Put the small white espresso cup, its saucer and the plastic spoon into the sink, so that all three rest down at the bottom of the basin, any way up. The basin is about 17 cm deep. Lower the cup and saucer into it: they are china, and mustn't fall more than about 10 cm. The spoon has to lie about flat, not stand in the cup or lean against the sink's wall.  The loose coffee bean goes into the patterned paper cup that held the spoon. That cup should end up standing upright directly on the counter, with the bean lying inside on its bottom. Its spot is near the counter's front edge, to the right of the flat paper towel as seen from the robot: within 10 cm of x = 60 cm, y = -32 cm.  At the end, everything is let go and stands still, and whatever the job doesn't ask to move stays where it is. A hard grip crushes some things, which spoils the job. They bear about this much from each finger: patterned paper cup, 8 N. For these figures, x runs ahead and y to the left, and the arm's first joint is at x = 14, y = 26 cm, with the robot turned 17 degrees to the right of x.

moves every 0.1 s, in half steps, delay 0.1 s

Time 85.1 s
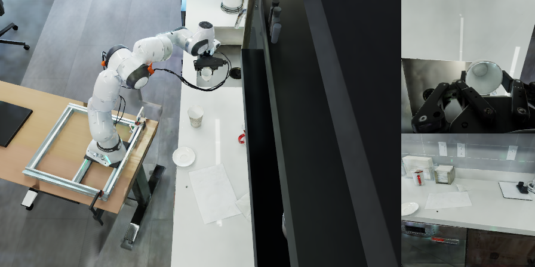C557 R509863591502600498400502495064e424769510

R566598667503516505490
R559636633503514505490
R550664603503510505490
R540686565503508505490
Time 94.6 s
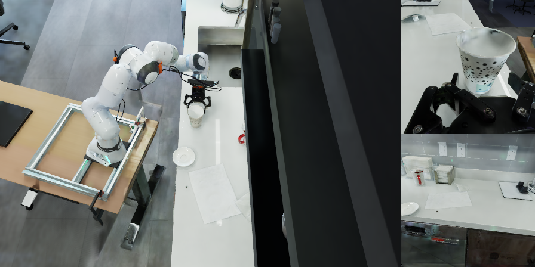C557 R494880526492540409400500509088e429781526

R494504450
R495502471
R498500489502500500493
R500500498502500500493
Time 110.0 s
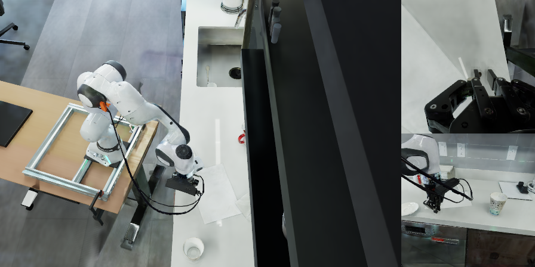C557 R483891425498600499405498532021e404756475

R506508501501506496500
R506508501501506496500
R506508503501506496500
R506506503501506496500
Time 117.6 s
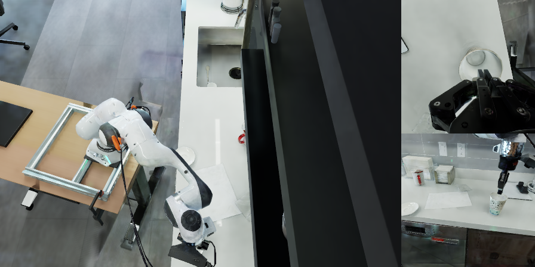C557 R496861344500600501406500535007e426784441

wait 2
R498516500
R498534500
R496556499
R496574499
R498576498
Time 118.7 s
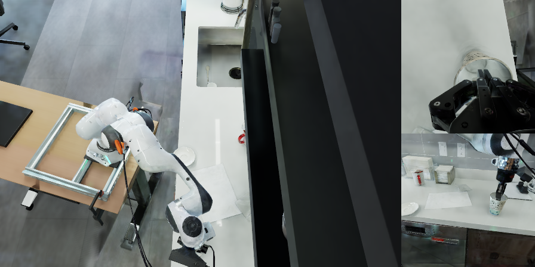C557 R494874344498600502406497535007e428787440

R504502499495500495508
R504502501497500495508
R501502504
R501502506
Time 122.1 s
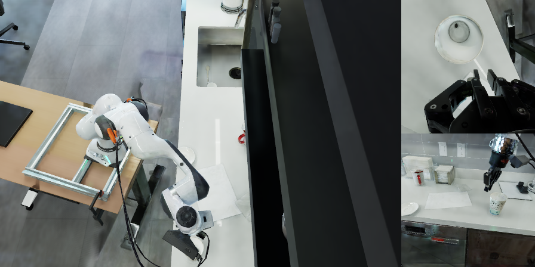C557 R494857363503598520419491558022e422776446

R441516709553564523500
R441516709555564525500
R441514709554562529500
R440514707553560533500
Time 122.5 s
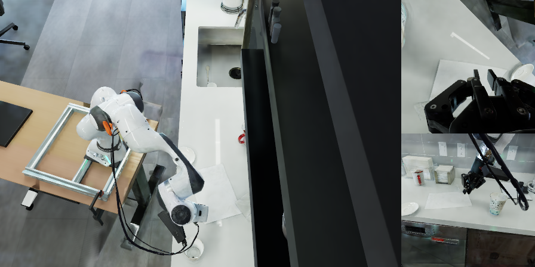C557 R490862390504590544442466575022e418769453

R440512707553558537500
R442512705554556539500
R442512703554552543500
R441514701553548545500
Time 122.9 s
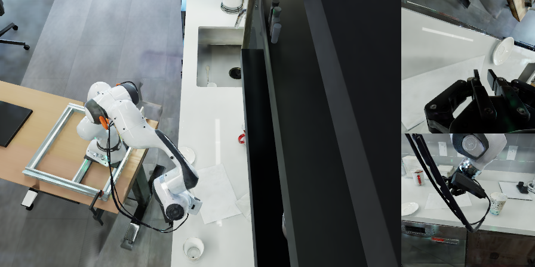C557 R485867416506576565472439574022e414765458

R447536676546540542500
R451558652540532539500
R463564603526520529500
R474564563515514519500
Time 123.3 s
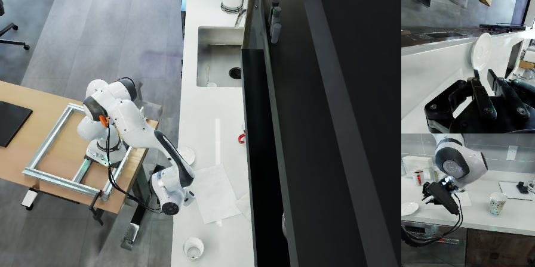C557 R479874440507560579497420561022e413763460

R485542530506508513500
R491522517503504509500
R494506511501502506500
R494498511
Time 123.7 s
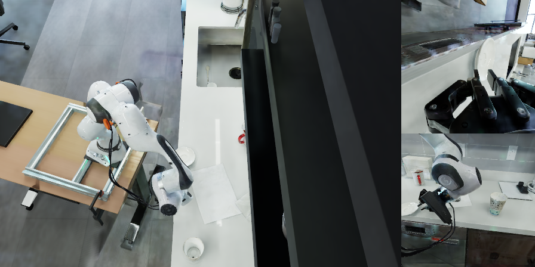C557 R477882444508557582503418557022e415765459

R494496511
R494496511
R494496511
R494496511
R494496509
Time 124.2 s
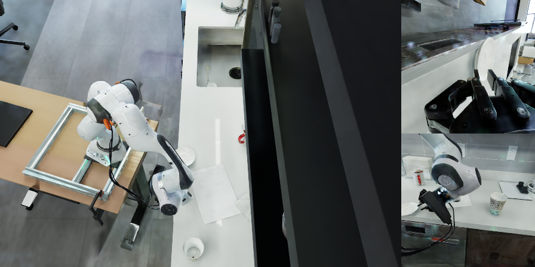C557 R478882445507557582505418557022e415765459

R493494505
R494494501
R496496499
R496498497
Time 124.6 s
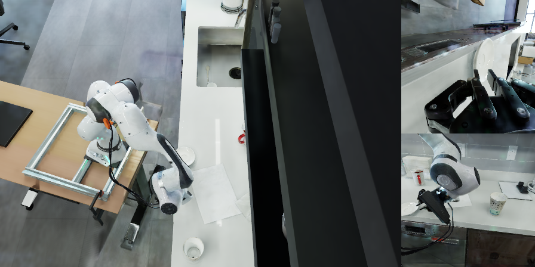C557 R477881446507557582506418556022e415764460

R496500497
R496502497
R496504497
R496504497
R496502497
R496502497
hold
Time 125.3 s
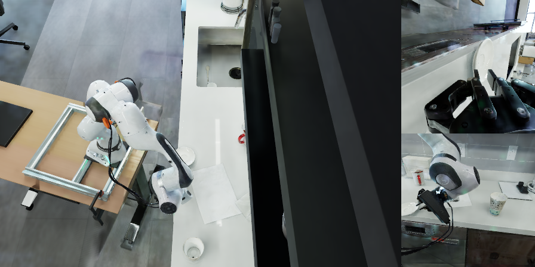C557 R477881446507557582506418557022e414764460

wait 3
R503514509
R503530517
R506540527
R508548538
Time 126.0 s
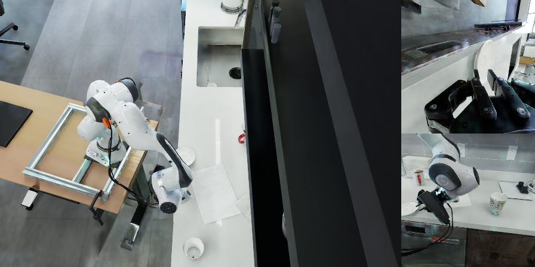C557 R476883446507558581506418557022e414764460

R511540542
R515530545
R518518541503502494500
R520510540503502494500
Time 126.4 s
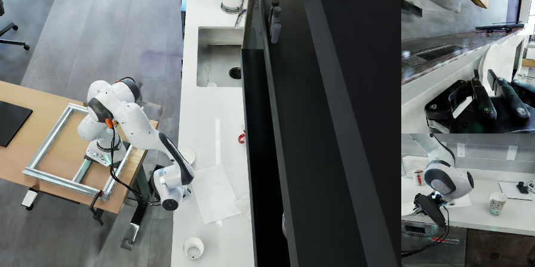C557 R476888452504558581507419558022e415764461

R518506529503504494500
R517502519503504494500
R514498512501504492479
R514498510501504492479
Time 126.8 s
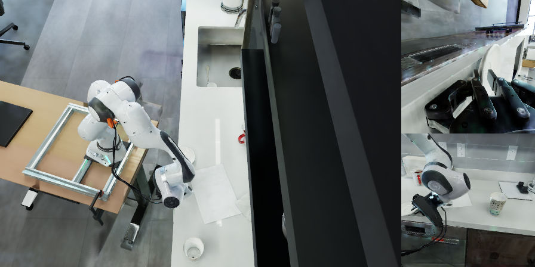C557 R476889454504558581507419558020e416764462

R514496510501504492482
R514496510503504492492
R511494510503502494495
R507494507501500496495
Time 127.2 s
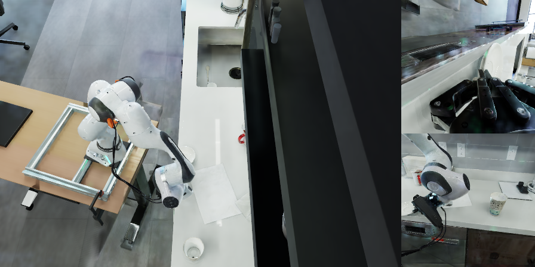C557 R477889455506558581507418557006e416764462

R505496505500500498495
R504496503
hold
hold
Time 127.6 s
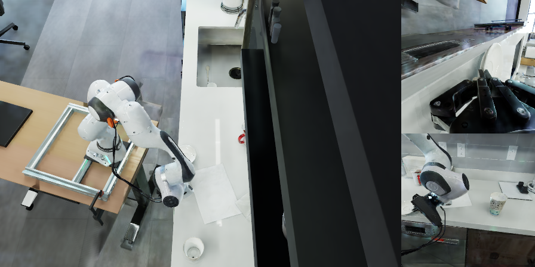C557 R478889456507557582505418557006e415764462

hold
R499474508
R499446516
R500426522
R500412526
R494430523
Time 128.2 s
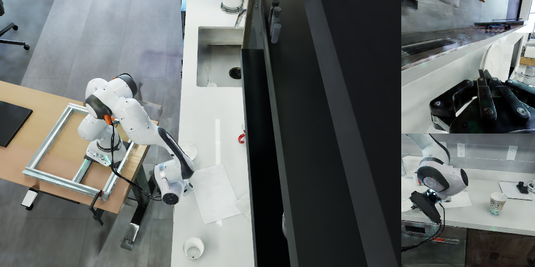C557 R479885457508558581504419558006e413762464

R489454516503500507495
R484478510503498507495
R485490506505498509495
R485496504505498509495
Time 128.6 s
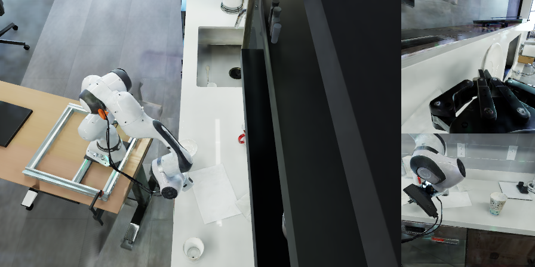C557 R480877459510558581504419558006e407759468

R488496502505498509495
R490496500503496507495
R492498497
R497498493
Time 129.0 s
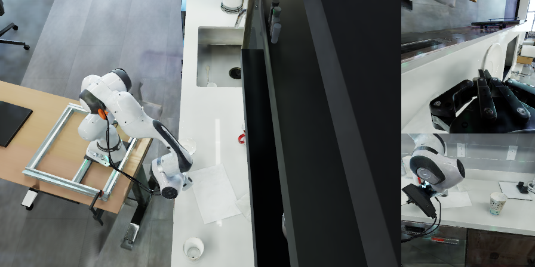C557 R478876460508557582505418557005e407759468

R499498492
R503500492
R503502494
R503502496
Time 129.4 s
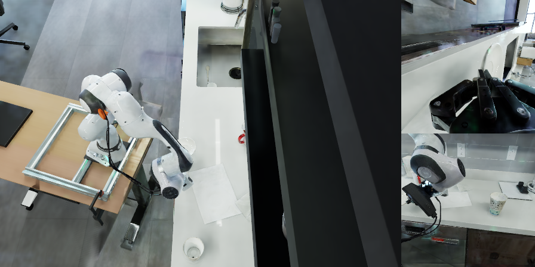C557 R478876460507557582506418557005e407759468

R501504496
R500504498
hold
hold
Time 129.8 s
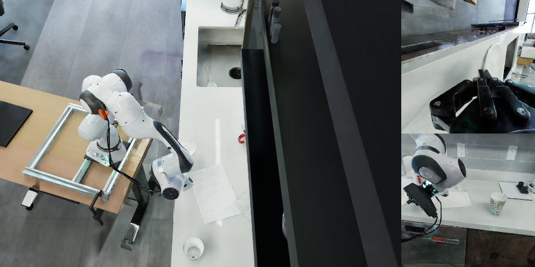C557 R478876459507557582506418557005e408759467

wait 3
R506498523
R515496547498500500495
R527496594496502499495
R539494634494504499495
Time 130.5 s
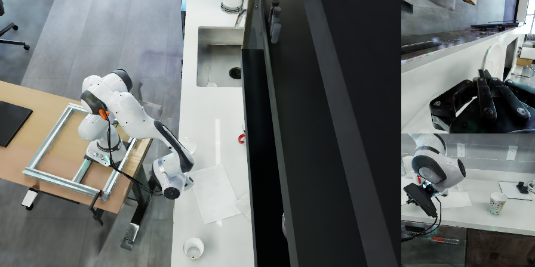C557 R478876460506557582506418557005e408759467

R550494664492506499495
R550492678488508498495
R548490680488510498495
R544490677488512498495
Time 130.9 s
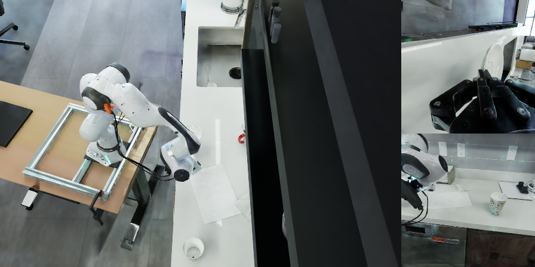C557 R487876484504558582505418557005e407757474

R543492671488512496495
R542494667488514498495
R542496665488514498495
R542498663488512498495
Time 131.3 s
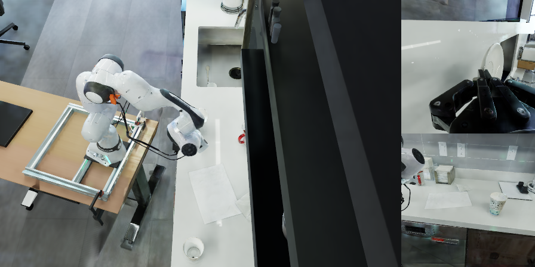C557 R495874511505560580505420560005e404755482

R543498661488512498495
R545498659488512498495
R553496659488512498495
R559500660490512498495
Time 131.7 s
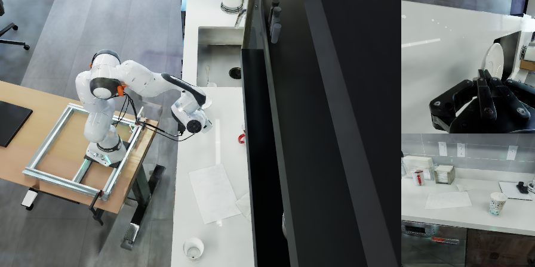C557 R500873537506564577505423563005e405755488

R563504662492512499495
R565510663492514501495
R567512663492514501495
R568512665492514501495
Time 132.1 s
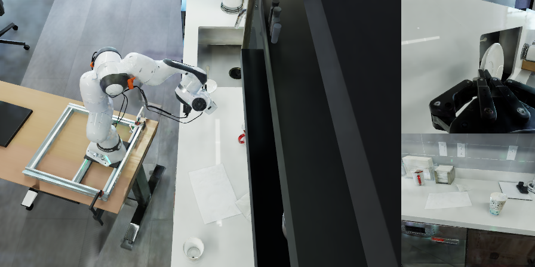C557 R507870563507567574505425566005e410757494

R570514666492512499495
R572516666490510498495
R572524664488510500495
R576528666488510500495
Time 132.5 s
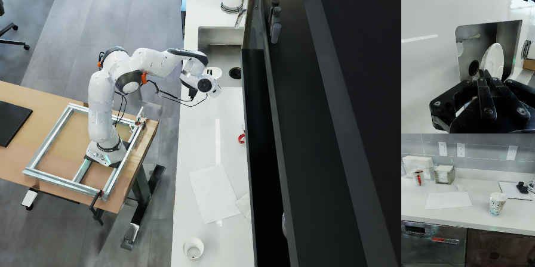C557 R514870588508569572507428569005e419763501

R578534669488512500495
R579540671486512500495
R581548671484512499495
R585552674484512499495
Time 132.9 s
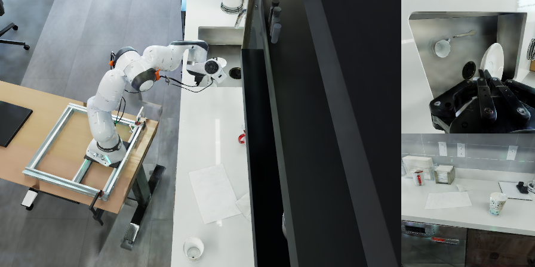C557 R522873612507574567510433574005e430774512

R582574667486512500495
R575594660486508500495
R560628629490506500495
R552652602494504499495
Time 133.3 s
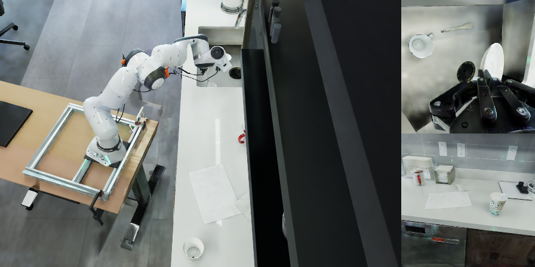C557 R529881631508579560513439578005e436789527

R539668573
R530672552
R524648540503504496495
R520622538503504494495
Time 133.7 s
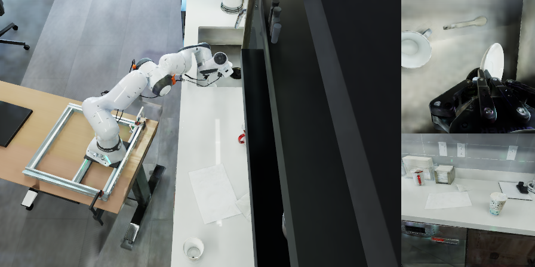C557 R533909641506582556516443581005e442815537

R518582537506504491495
R517554535506502491495
R513522533506502491495
R511504530506502491495
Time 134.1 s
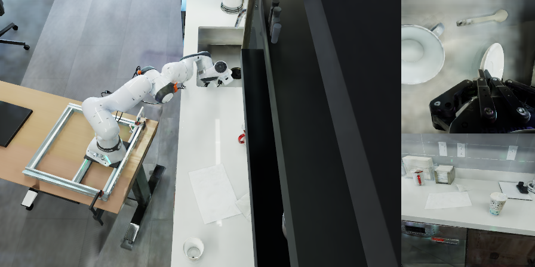C557 R534925642506583556516444581005e443830539

R508492528505502493540
R506490525503502492540
R502492523503502494540
R498498522503502494532
